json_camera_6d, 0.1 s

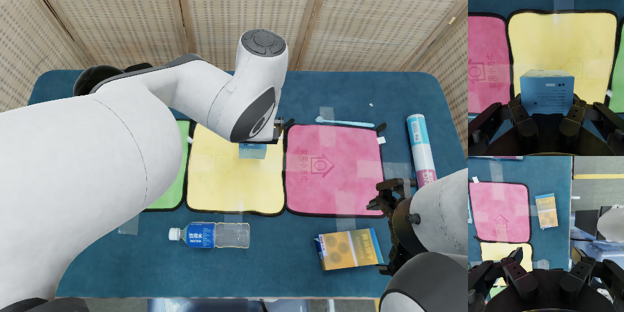R 231 128 425, 1 38 93, -4 93 -37, 85. L 49 -47 704, 1 38 92, -100 -4 3, 68. Camera 746, -1 -38 -93
{"right": {"position": [0.231, 0.128, 0.425], "rotation": [0.999, 0.031, -0.019, -0.036, 0.926, -0.375], "gripper": 0.085}, "left": {"position": [0.049, -0.047, 0.704], "rotation": [-0.044, 0.923, -0.381, -0.999, -0.036, 0.029], "gripper": 0.068}}

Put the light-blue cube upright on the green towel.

{"right": {"position": [0.231, 0.128, 0.425], "rotation": [0.999, 0.031, -0.019, -0.036, 0.926, -0.375], "gripper": 0.085}, "left": {"position": [-0.020, -0.040, 0.701], "rotation": [-0.050, 0.923, -0.382, -0.999, -0.042, 0.029], "gripper": 0.068}}
